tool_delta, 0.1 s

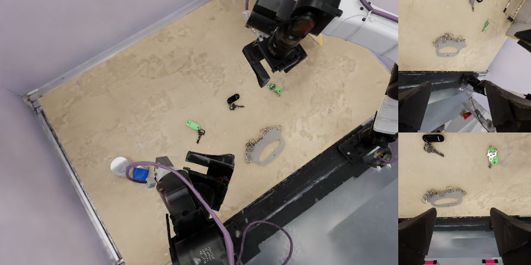R 203 618 319, -6 99 11, 85 -1 53, 79. L 58 591 54, 21 73 65, 20 -68 70, 79. Camera 809, 0 97 24, 100 0 0

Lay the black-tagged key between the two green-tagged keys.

done
